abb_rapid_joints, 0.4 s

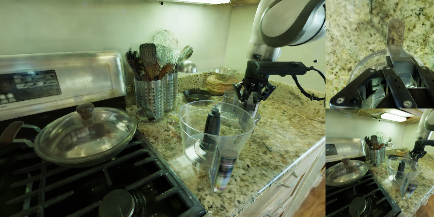R joints -7 8 5 -135 0 143 29, 509 -13 103, -1 1 -100, 51 86 1, 29. Camera 199 506 366, 78 -42 -45, -48 -88 -1
MoveAbsJ [-7.1,8.0,5.4,-135.0,-0.2,143.0,28.8], vmax, fine, tool0;
g_MoveTo 29.2;

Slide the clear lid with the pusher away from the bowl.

MoveAbsJ [-7.4,8.9,5.6,-133.9,-1.8,143.3,29.2], vmax, fine, tool0;
g_MoveTo 0.1;
